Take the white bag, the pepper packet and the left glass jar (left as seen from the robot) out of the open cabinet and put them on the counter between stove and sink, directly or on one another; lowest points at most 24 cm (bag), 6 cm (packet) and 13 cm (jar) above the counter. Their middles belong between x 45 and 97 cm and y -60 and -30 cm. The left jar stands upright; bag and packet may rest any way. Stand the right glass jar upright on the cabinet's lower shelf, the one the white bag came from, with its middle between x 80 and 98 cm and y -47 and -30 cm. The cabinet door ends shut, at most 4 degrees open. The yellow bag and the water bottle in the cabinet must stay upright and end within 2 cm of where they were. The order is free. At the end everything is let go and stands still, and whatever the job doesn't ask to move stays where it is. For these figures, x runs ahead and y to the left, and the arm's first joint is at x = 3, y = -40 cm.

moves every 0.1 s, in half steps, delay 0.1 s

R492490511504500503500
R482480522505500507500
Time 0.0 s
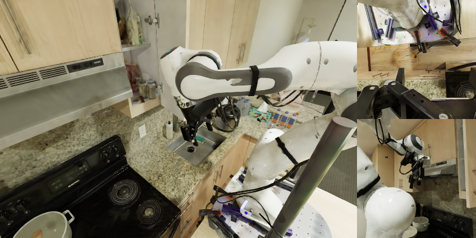C533 R525610385537593496433524430088e611544349

R465458545512498512500
R451436567517498519500
R433410593523498524500
R422394609524498528500
R413386620528496531500
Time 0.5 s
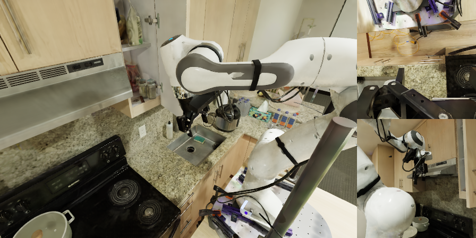C533 R518602393527596505430523432088e610544349

R408382625528496531500
R407380627530496531500
R407380627530496531500
R407378627530496529500
R407378627530496529500
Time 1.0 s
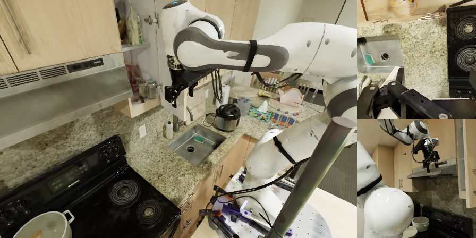C533 R500580416504597525426519436088e604541352

R409376628532498529500
R409374628534498530500
R414372626534500530500
R414370624536500532500
R416368625536502532500
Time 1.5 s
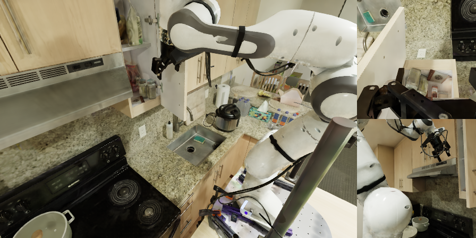C533 R484558438484588545423517439088e596539357

R418368623538506532500
R418366623537508534500
R419366621539510534500
R419364619539510536500
R417362619539510536500
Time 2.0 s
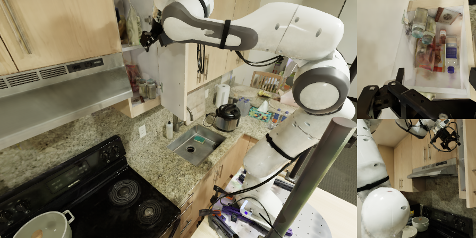C533 R470535459468569565417513445088e588537364

R415366620541512537500
R414370624543512537500
R412388626543512539500
R411404628543512539500
R419424615539510534500
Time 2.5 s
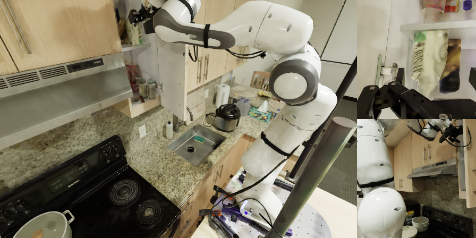C533 R458515478461543582412508454088e579537373

R427440602534508532500
R443450578525506524500
R459456558519504519500
R474462534512502514500
R487468520509502509500
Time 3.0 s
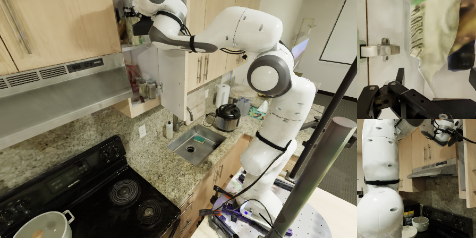C533 R446509495461521589409501459088e570538386

R495472509505500507500
R497476506505500505500
R499480506
R499484506
R499488506
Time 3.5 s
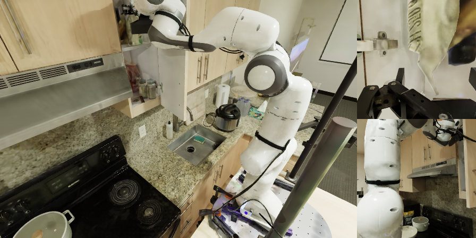C533 R446506495460518590408500460088e569539388

R497492506
R497496504
hold
hold
hold
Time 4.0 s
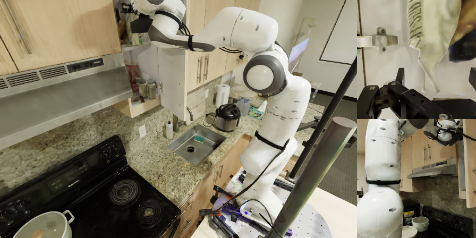C533 R445505496460517590409500460088e568539389

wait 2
R496508512500504500500
R488516524500508500500
R479528543498514500500
R471538558496520497500
R466536560496518499500
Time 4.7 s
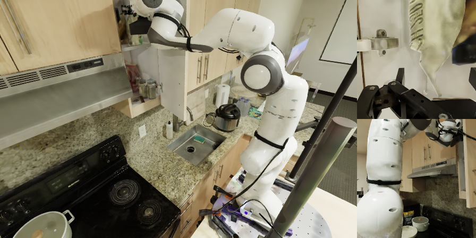C533 R444508501465516592407500464088e565541392

R465530557496516499500
R470520552498512500500
R475512547498508500500
R477508543
R479506541
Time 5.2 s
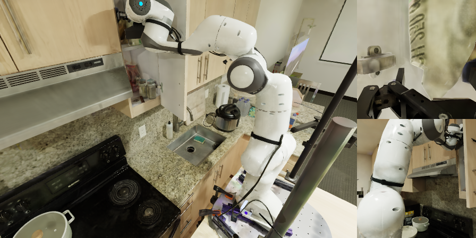C533 R440513511470517594405499470088e558546401

R482506538
R483506534
R485504520
R486502510499502494500
R490502498499502494494
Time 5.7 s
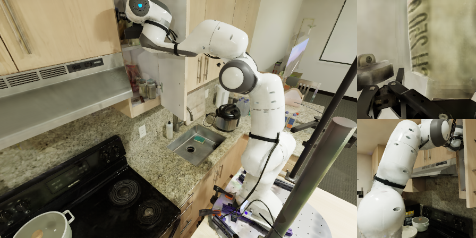C533 R438514518470517594405497470088e554550406

R493500493499502494494
R495502491499502494483
R498502490499504492488
R497502491499502494478
R497504493501502496488
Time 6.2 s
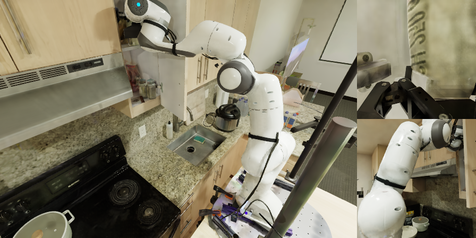C533 R437513518471517594404499471069e552551407

R498504498500500498460
R498508502498500500460
R500508502498500500460
R500508502498500500460
R500498500498500500460
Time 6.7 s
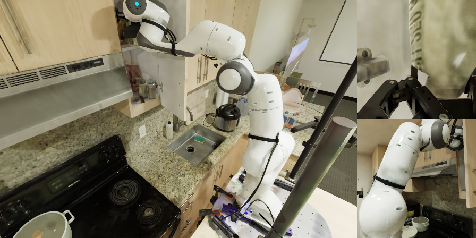C533 R437513517472517594404501471056e551551407

R500488498498500500460
R502474490498496500490
R505462483498492502490
R505462483500492502490
R504466484500492502460
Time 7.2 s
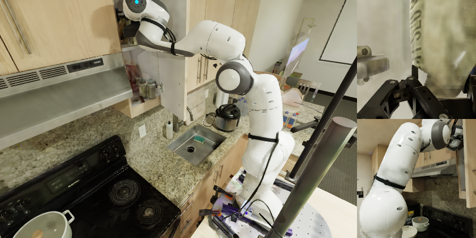C533 R437512517471519594405501470053e551551407

R504470486502494502460
R506472487502494502460
R506472489502496502460
R506472489502496502490
R505474491
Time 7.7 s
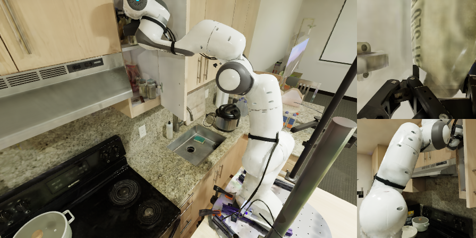C533 R437510516470519593405501469052e551551407

R507482493
R505490497
R504498501
hold
R500506500
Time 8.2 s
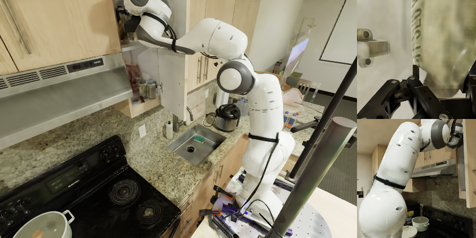C533 R438507515469518593405500468052e552551406

R498506498
R498506498
R500504498
hold
hold
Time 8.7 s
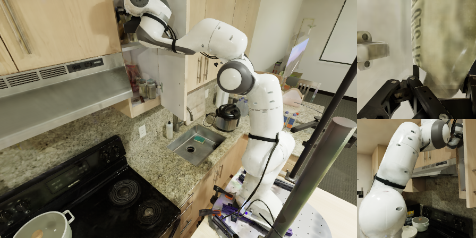C533 R437508515468518593405500468052e552551406

hold
hold
hold
hold
hold
hold
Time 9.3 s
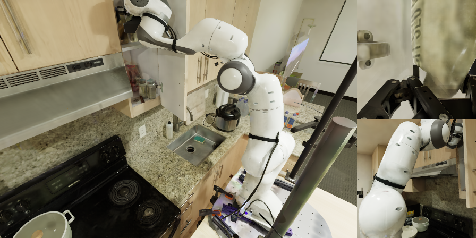C533 R438508515469518593405501468052e553550405

hold
R506500485498498502490
R515498468
R533494432492496501490
R550492402490494498490
R569490365486492498490
R585494341484490496490
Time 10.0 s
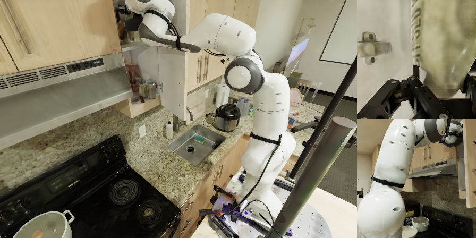C533 R441506504463523590407496463052e560545397

R592530334479488489490
R594566336476488484490
R576622374473486478490
R558662412474486474490
R537686443472482473490
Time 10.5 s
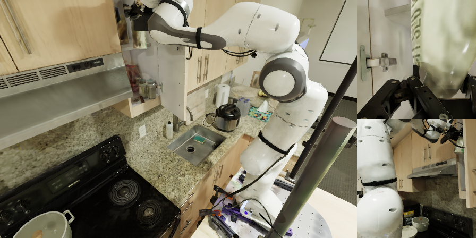C533 R453517476458541581411496455052e577537375

R517694458472480473490
R506690460472478473490
R501682458471476475490
R495676451471474475490
R494670448471474475490
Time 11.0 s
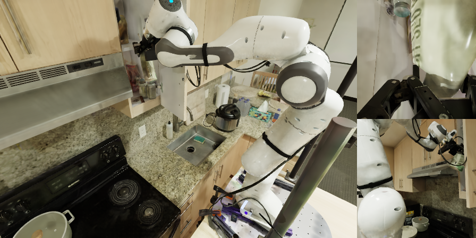C533 R456556470459564565415499447052e583536368

R494668448471472475490
R490668448471472475490
R488668450471472477490
R481670451469472477490
R478674456471472477490
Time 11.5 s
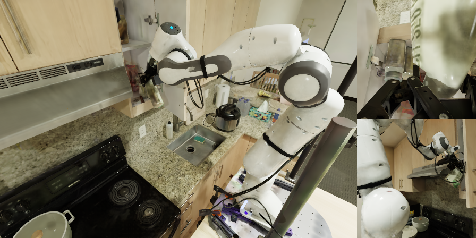C533 R460591462464582545422500437052e583536370

R476674460473472476490
R479676468478474474490
R482676473480476475490
R487676482484478473490
R490678488488478474490
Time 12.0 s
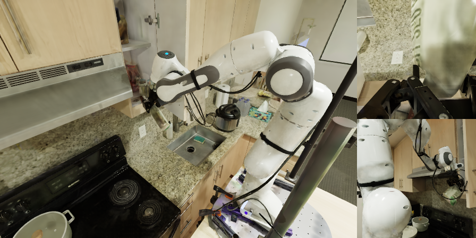C533 R463627457475593528429501430052e576537379

R494678499494480473490
R501678508501480470490
R507676519507482469490
R510676528511486467490
R513676532513488468490
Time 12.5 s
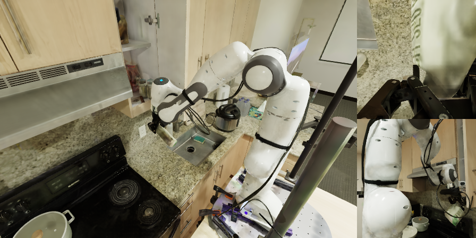C533 R470661458491597524436513425052e564541391

R513678534513488466490
R511678536515488466490
R508678542517488466490
R503680547517488466490
R502682551517488466490
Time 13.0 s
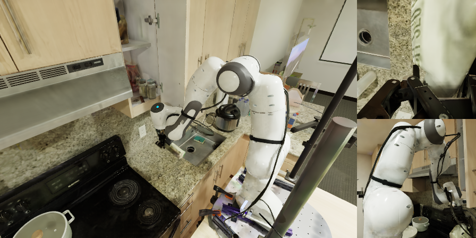C533 R481694463510595530443530424051e549553405

R502686553519488467490
R504688555522486465490
R505690557522486463490
R507690558524486461490
R509688562524486461490
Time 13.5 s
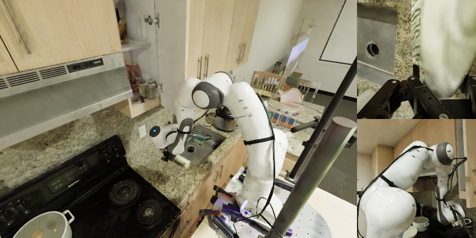C533 R490727469527589536453545424051e531574414

R511688562526486462490
R507678562523486467490
R503670559523484471490
R497656558519486481490
R495644556516486486490
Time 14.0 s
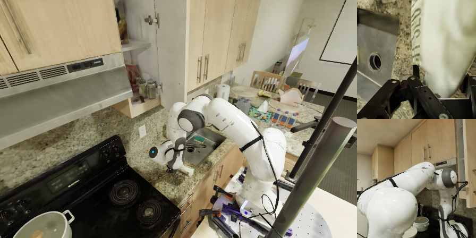C533 R497759475541581542463556426051e520602418

R490618551513486492490
R485596544511488494490
R479572533510488498490
R474556524509488497490
R475538518509490497490
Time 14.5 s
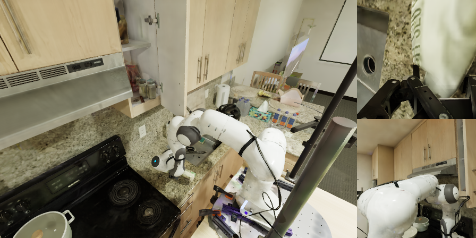C533 R500774479542579544466559427051e518619419

R476526514507490497490
R478518513507490497490
R480512511507490497490
R482512509507490497490
R484512510507490495490
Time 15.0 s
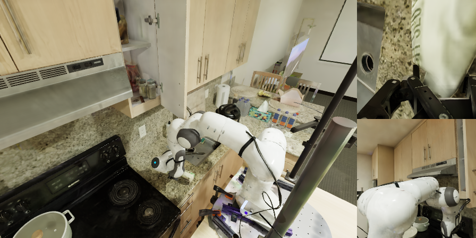C533 R498777481541579545466559427051e518623419

R487512506505492495490
R491508503505494497490
R494502499
R496498499
R500494500
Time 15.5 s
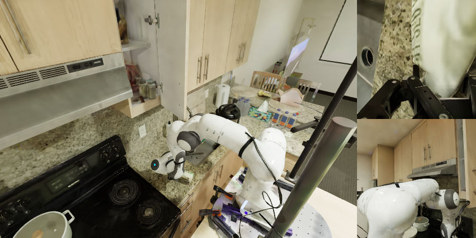C533 R496779482540578548470561427051e518626419

R500494500
R502496500
R504496499
R504496499
R504496499
R504496499
R504496499
R504496499
R504496499
R504496499
R504496499
R502496500
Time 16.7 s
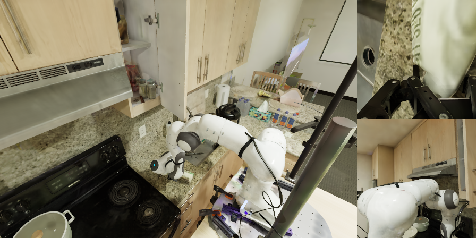C533 R496779482540577549470562427051e518626418

R500496500
hold
hold
hold
hold
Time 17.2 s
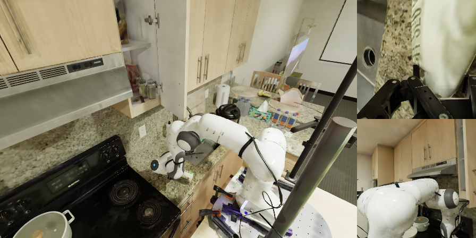C533 R497778482540577549470562427051e518625418

hold
hold
R498500500500500500534
R498496500500500500534
R498494498500500500534
R498494498500500500526
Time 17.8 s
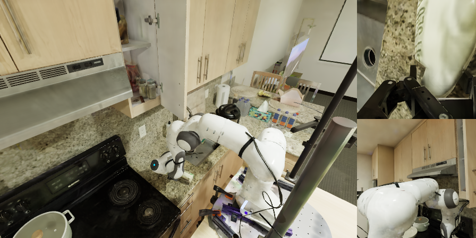C533 R496777482540577549470562427063e518625418

R496482489500500500517
R491470482500500500507
R479446468
R471424455
R465404452497504504500
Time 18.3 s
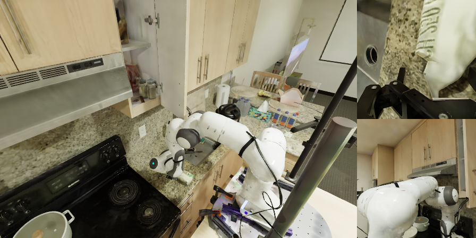C533 R493771480539578549470561427085e518618418

R467390452497506506500
R466368458496512516500
R467350465493518521500
R463332464489520529500
R459322461487522534500
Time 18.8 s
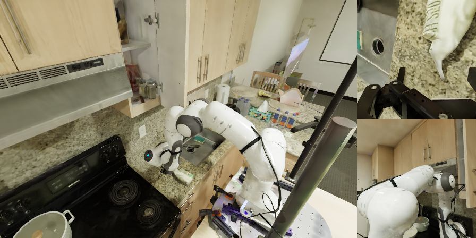C533 R484751476534581548463558428085e519600415

R460318459484524538500
R460318459484524540500
R460320459484524540500
R457322461484522540500
R457322463484520538500
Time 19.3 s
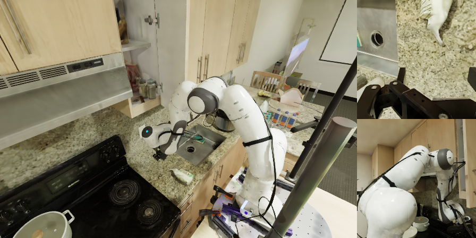C533 R473713472518590539439541432085e533569412

R455322467486518538500
R458320473488516537500
R459320477491516535500
R464318484493514533500
R467318489495514532500
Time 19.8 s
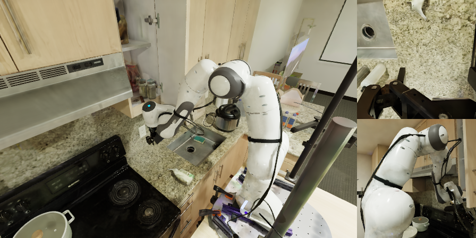C533 R464678469500594535424523439085e550551403

R476316496500514528500
R482316501502514525500
R489316504505514521500
R493316509505514517500
R496316514508514515500
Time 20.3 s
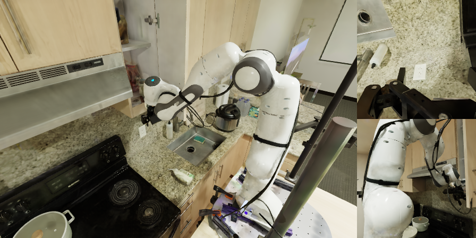C533 R461643470488591540416513447085e564541391

R493314517508514515500
R489312521509514518500
R486312524509514518500
R478318535511516520500
R469326546511520520500
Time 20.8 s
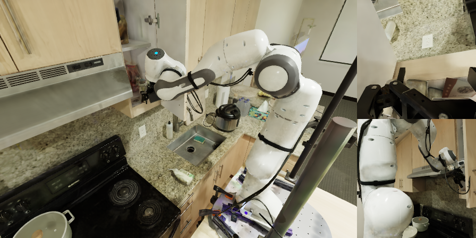C533 R462607475483584551411509455085e574537382

R461354559511520520490
R453378570511520520490
R453416566508518515489
R454444560504514511500
R457472544501510506500
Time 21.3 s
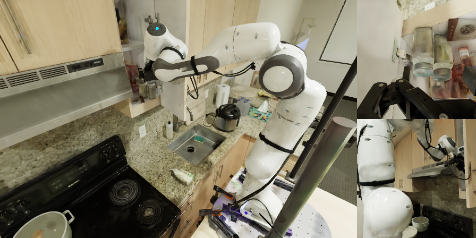C533 R460583483479577560406502465072e576537381

R461488530499506504500
R466496523
R469498517
R473498516
R473498516
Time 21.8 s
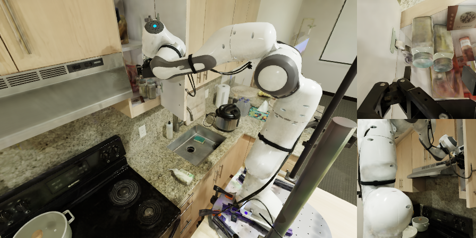C533 R458582485480576561405501467072e573537383

R476496514
R480494513
R487490508
R493490503
R500492498
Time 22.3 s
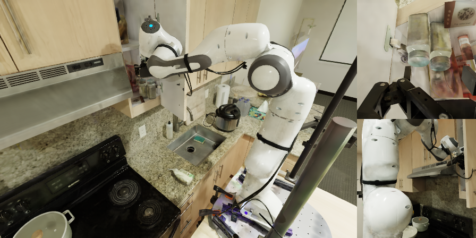C533 R455582488480577561405500468072e571538386

R503496494
R505500495
R505502495
R505502495
R505502495
R505502495
R505502495
R505502495
R505502495
R505502495
R505502495
R503502496
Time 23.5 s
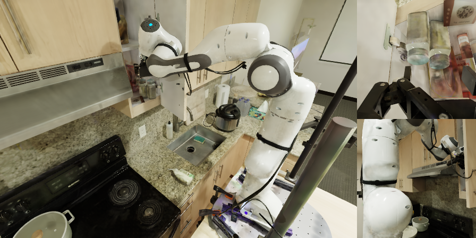C533 R455582487480577561405500468072e571538386

hold
hold
hold
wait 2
R493502509498492500500
R487506516496486497500
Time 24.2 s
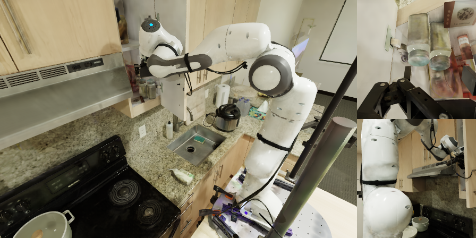C533 R455582486480577560405500468072e571538386

R480508527495478495500
R472510538495472495500
R462512547493470495495
R458514552493468495495
R451512555495468493494
